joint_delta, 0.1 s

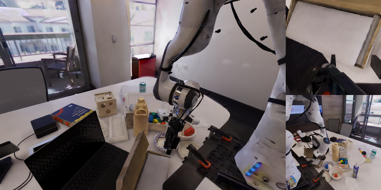R joints 17 30 -4 -149 92 149 56, 309 123 109, -7 48 -87, 70 -60 -39, 62. Camera 45 526 662, 65 -59 -48, -66 -75 2

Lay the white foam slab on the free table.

R567514512506421560804512
